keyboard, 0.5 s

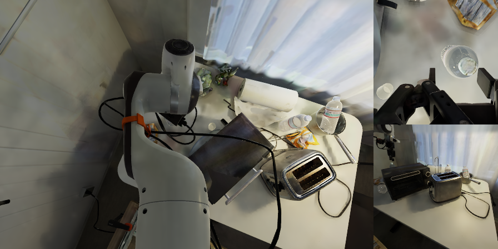R -62 666 205, -12 98 -16, -80 0 60, 58. Camera 898, -1 98 21, 100 1 0

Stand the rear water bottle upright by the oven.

> a6 f5 w12
